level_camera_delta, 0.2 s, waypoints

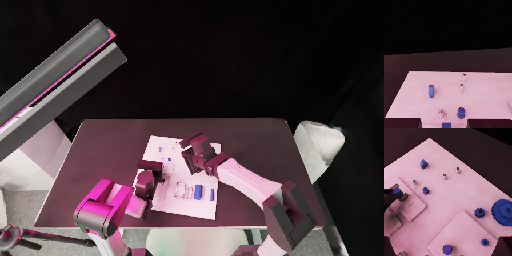R 1 771 444, -40 71 58, 82 0 57, 38. L -156 833 475, 14 20 97, 99 0 -15, 9. Camera 882, -1 76 65, 100 1 0

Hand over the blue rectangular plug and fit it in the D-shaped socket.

R504517499497499499501 L502500504500501500491
